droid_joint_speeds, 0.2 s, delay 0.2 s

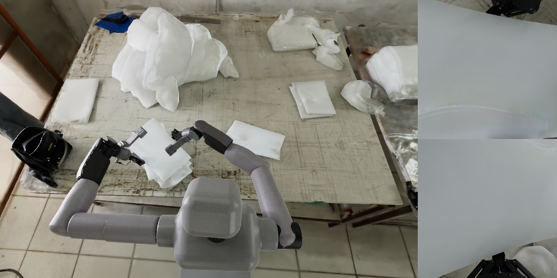R joints 70 -8 -77 -49 -16 -1 47, 526 250 148, 29 60 -75, 51 56 65, 0. L joints -40 87 49 -97 -42 49 -58, 375 392 141, 15 -34 -93, -65 -74 16, 0. Camera -103 11 1253, 49 3 -87, 4 -100 -1

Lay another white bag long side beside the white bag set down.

[0.02, 0.43, 0.06, -0.53, 0.07, -0.01, 0.17, 1.00, -0.05, 0.07, -0.07, -0.42, -0.33, 0.34, 0.34, 1.00]
